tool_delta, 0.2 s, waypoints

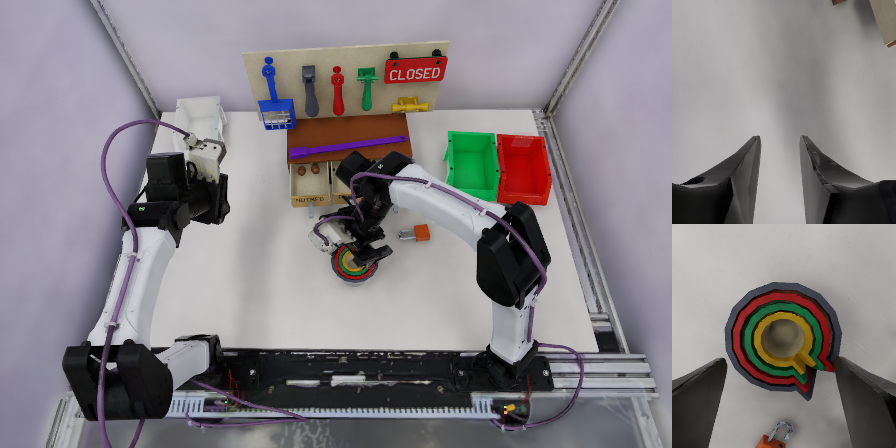R 18 839 401, -41 86 -30, -60 0 80, 83. L -268 767 477, 21 70 69, 96 -1 -29, 28. Camera 957, -2 87 49, 100 3 0

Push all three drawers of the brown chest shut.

R504501489484504516496 L500527515504511498496
